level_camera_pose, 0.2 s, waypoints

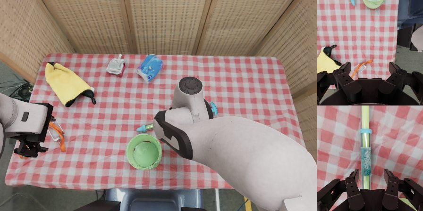R 96 791 237, 0 100 -2, 28 -2 -96, 55. L -340 548 115, 0 100 0, -3 0 -100, 85. Camera 861, 1 93 36, 100 -1 0
R524698309500600498528498404055 L415637279500600500497500400085

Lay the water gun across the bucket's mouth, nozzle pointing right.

R524705312500600500528500404055
